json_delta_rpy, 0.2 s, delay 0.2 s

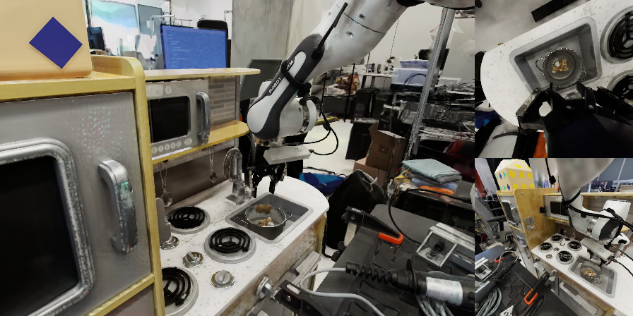R 663 -233 127, 4 -1 -100, 33 94 1, 64. Camera 221 402 533, 61 -70 -35, -74 -67 4

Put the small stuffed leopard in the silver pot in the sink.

{"arm": {"position": {"x": 0.0, "y": 0.1, "z": -2.0}, "rotation": {"roll": 0.0, "pitch": 0.1, "yaw": 0.0}, "grip": 0.72}}
